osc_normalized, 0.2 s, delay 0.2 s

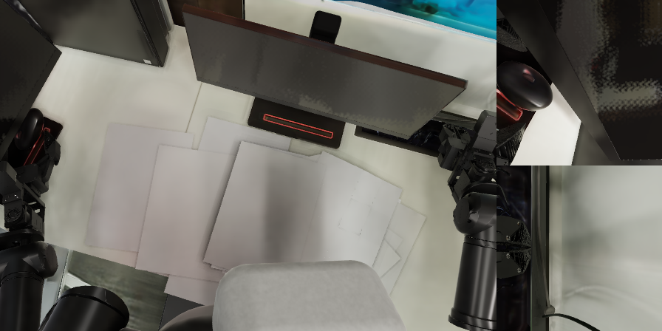R 570 -338 46, 70 -3 -71, -5 -100 0, 0. L 337 639 30, 82 44 -36, 47 -88 0, 92. Camera 146 54 1129, 21 5 -98, 22 -98 0

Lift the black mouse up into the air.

[0.021, -0.001, 0.016, 0.000, 0.000, 0.000, 1.00, 0.015, 0.006, 0.001, 0.000, 0.000, 0.000, -1.00]
